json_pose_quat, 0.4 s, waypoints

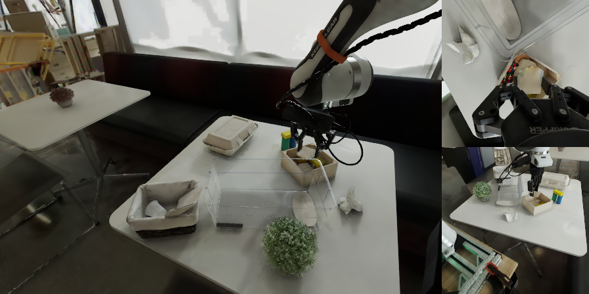R 486 -191 98, 1 2 -100, 100 -2 1, 55. Camera 272 471 573, 55 -62 -56, -77 -63 -7
{"arm": {"position": [0.486, -0.191, 0.098], "rotation": [0.001, -0.713, -0.701, -0.010], "gripper": 0.055}}

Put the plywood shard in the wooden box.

{"arm": {"position": [0.487, -0.198, 0.093], "rotation": [0.001, -0.711, -0.703, 0.002], "gripper": 0.015}}
